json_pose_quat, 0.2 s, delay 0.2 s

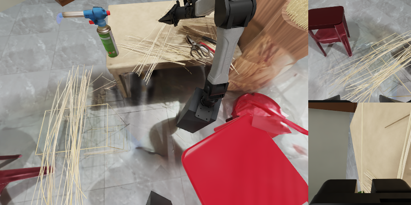R 393 -626 111, 92 -4 -39, -39 -3 -92, 0. L 339 299 241, 76 -1 -65, -3 -100 -1, 74. Camera 141 29 608, 15 -35 -93, -91 -41 0
{"right": {"position": [0.393, -0.626, 0.111], "rotation": [0.372, -0.590, 0.589, -0.408], "gripper": 0.000}, "left": {"position": [0.339, 0.299, 0.241], "rotation": [0.001, 0.909, -0.013, 0.416], "gripper": 0.074}}

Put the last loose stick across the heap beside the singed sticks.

{"right": {"position": [0.378, -0.642, 0.032], "rotation": [0.275, -0.642, 0.666, -0.263]}, "left": {"position": [0.338, 0.299, 0.240], "rotation": [0.001, 0.910, -0.013, 0.415]}}
